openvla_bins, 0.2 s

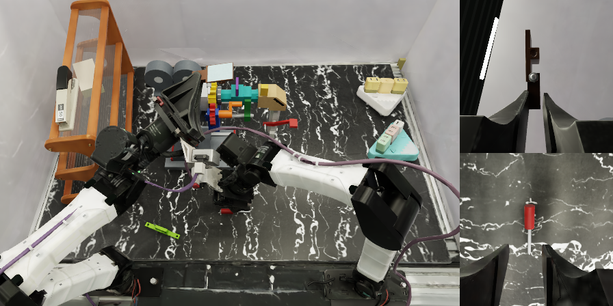R 8 128 915, -45 48 75, -2 -85 53, 36. L -59 -131 649, 77 -63 -7, 28 24 93, 13. Camera 921, -4 -52 -85

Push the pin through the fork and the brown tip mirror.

125 131 130 128 129 126 106 128 128 128 128 128 128 0
